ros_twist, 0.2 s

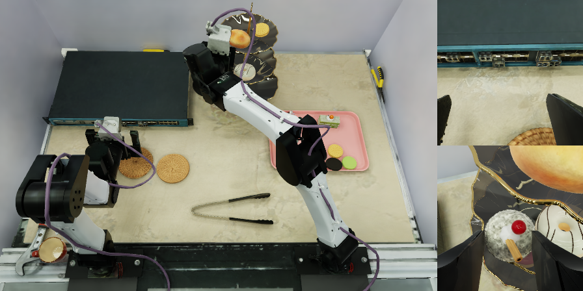R 541 -16 189, 90 -29 -31, -30 -95 4, 43. L 369 299 53, 97 -2 -23, -2 -100 -3, 88. Camera -147 16 954, 47 -2 -88, -2 -100 1

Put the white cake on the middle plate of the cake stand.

right_twist: {linear: {x: 0.008, y: 0.000, z: -0.025}, angular: {x: 0.01, y: 0.01, z: 0.01}}
right_gripper: {position: 0.033}
left_twist: {linear: {x: 0.000, y: 0.000, z: 0.000}, angular: {x: 0.00, y: 0.00, z: 0.00}}
left_gripper: {position: 0.088}
